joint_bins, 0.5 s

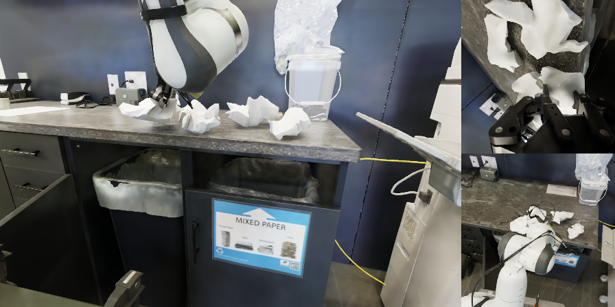R joints -10 25 -6 -125 -83 217 -8, 618 67 90, 60 43 -67, -80 22 -56, 35. Camera 35 -250 151, 93 21 -31, 23 -97 2

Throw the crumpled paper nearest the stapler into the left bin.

129 128 127 128 129 128 127 1
